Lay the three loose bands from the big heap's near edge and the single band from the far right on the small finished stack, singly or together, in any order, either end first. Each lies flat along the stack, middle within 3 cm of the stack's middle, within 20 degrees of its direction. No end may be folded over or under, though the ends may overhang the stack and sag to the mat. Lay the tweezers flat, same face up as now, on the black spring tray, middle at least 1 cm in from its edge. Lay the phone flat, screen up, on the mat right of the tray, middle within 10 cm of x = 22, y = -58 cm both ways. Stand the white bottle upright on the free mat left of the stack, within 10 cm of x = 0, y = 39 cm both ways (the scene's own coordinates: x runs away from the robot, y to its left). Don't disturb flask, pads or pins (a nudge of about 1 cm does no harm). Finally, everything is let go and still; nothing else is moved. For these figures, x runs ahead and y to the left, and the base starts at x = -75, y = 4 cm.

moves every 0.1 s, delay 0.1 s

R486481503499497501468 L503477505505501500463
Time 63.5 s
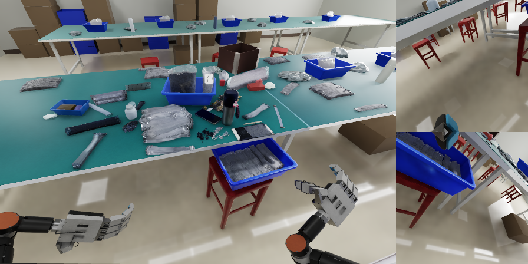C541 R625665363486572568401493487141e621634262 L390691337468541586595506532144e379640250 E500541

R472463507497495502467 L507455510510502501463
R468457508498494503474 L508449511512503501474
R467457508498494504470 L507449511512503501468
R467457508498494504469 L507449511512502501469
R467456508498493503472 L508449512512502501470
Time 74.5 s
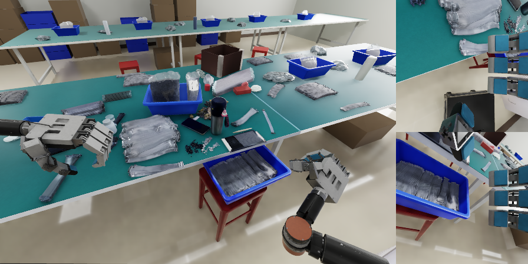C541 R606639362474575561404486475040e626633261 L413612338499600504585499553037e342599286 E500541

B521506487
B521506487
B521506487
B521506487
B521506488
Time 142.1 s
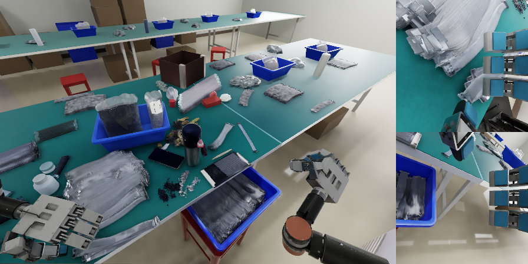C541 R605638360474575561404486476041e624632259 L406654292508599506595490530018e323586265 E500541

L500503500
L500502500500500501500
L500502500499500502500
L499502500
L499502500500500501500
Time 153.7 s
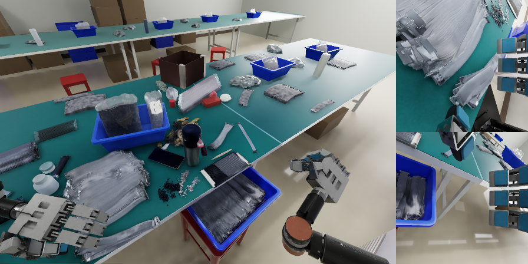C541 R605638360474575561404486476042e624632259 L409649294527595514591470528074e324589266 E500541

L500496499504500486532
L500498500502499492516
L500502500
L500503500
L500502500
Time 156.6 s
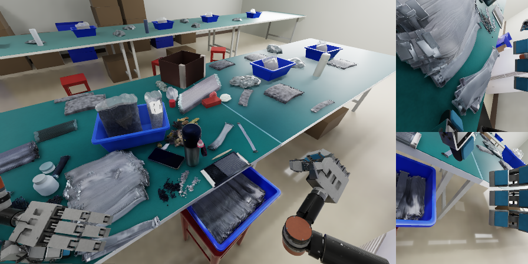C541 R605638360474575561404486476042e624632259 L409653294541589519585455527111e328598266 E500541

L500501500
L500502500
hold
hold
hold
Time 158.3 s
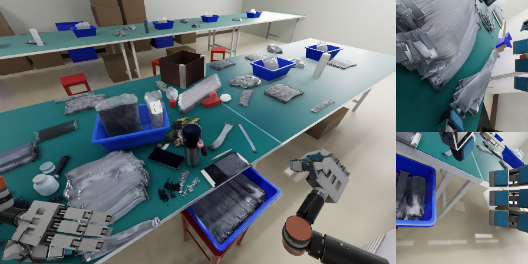C541 R605638360474575561404486476042e624632259 L410653294541589519585455527111e329598266 E500541

L502494501
L502493501
L502491501
L503490501
L504490501
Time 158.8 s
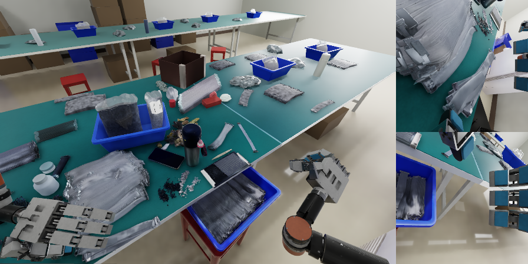C541 R605638360474575561404486476042e624632259 L411649295541589519585455527111e327596266 E500541

L506489502
L507488502
L504493501
hold
hold
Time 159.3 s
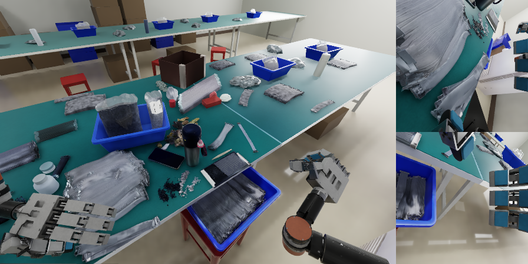C541 R605638360474575561404486476042e624632259 L414644295541589519585455527111e326594266 E500541

hold
L497503499
L495506499
L495507499
L495506499500501501500
L497505499
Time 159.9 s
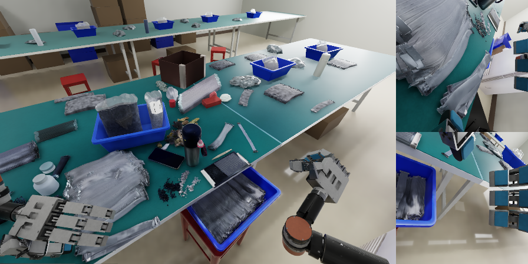C541 R605638360474575561404486476042e624632259 L412647295540590519586456527111e327595266 E500541

L498505500
L498506499
L498505499
L499504499
L499503500
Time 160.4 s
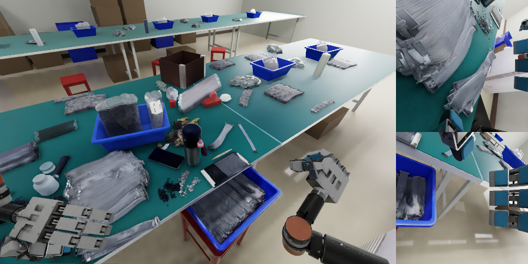C541 R605638360474575561404486476042e624632259 L410649294540590518586456526111e327596266 E500541

L500503500
L500504500
L500503500
L500503500
L500503500
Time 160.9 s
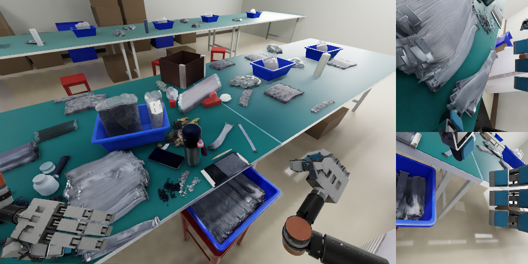C541 R605638360474575561404486476042e624632259 L410651294540590518586456526111e328597267 E500541

L500502500
L500501500
L500502500
L500503500
L501502500
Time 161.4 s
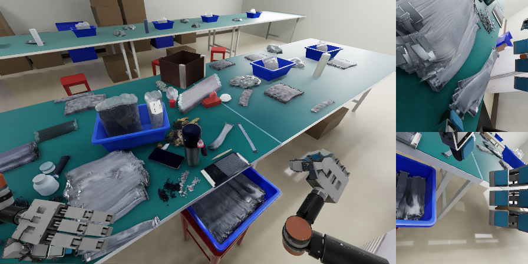C541 R605638360474575561404486476042e624632259 L410652294540590518586456526111e329598267 E500541

hold
L501501500
L502501501
L502500501
hold
L501500500
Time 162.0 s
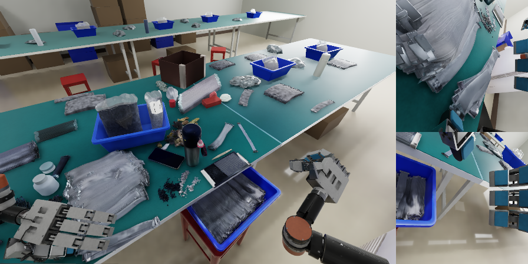C541 R605638360474575561404486476042e624632259 L411653295540590518586456527111e329598267 E500541

L502500501
hold
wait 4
L501499500
L501498500
L501496501
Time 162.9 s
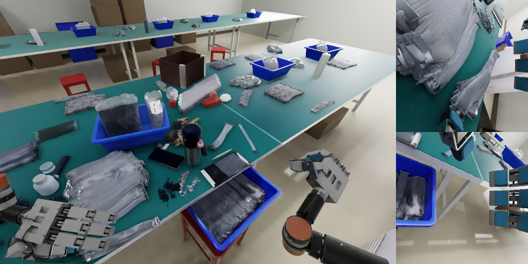C541 R605638360474575561404486476042e624632259 L412653295540590518586456526111e329598267 E500541

L502495501
L502495500
L502494500
L502493501
L503493501
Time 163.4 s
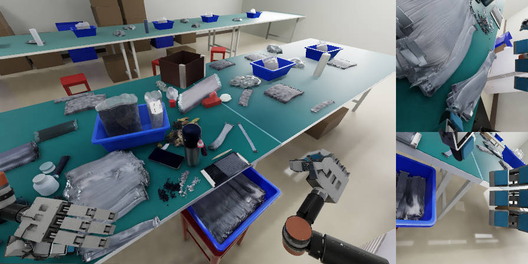C541 R605638360474575561404486476042e624632259 L413650295540590518586456526111e328597267 E500541

L503493501
L503493501
L504493502
L504493502
L502496501
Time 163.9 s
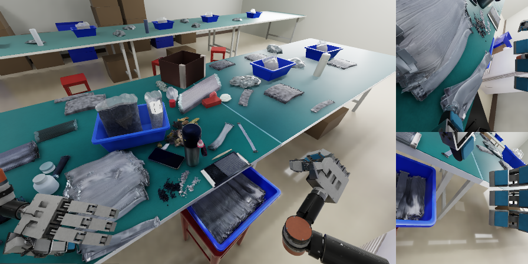C541 R605638360474575561404486476042e624632259 L414646296540590518586456527111e327595267 E500541

hold
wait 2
L501497500
L503495501
L504493501
L504493501
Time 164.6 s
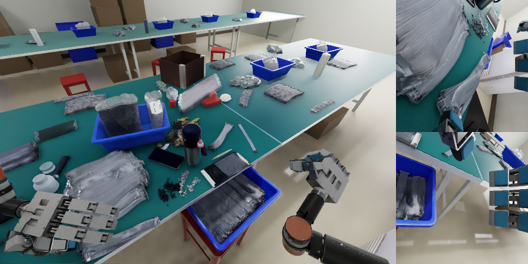C541 R605638360474575561404486476042e624632259 L415644296540590518586456527111e327594267 E500541

L505493502
L506492502
L506492503
L507493503
L509493503
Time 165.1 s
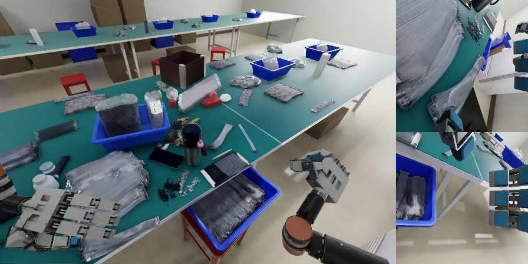C541 R605638360474575561404486476042e624632259 L418640297540590518586456527111e327593268 E500541

L510493503
L511494504
L511495504
L506497502
L506499502
